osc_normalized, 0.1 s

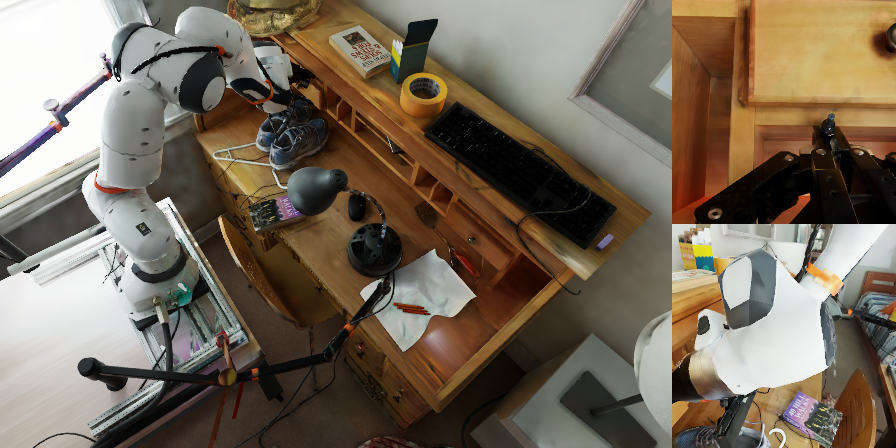R 661 318 435, 84 12 -52, -14 99 0, 8. Camera 85 -674 1446, 28 42 -86, 83 -56 0

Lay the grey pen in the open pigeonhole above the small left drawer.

[0.000, 0.000, 0.000, 0.000, 0.000, 0.000, 0.93]
